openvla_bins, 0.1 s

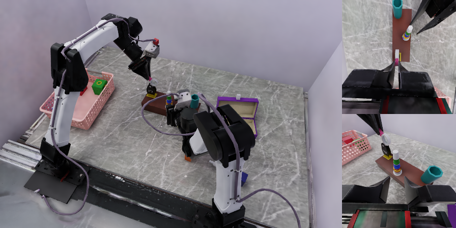R 8 -21 933, -33 -65 68, 94 -25 22, 44. L -96 -160 949, 65 64 40, -35 73 -59, 10. Camera 799, -1 -62 -78

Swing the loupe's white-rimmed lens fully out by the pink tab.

128 128 128 128 128 128 128 125 128 129 124 136 122 14
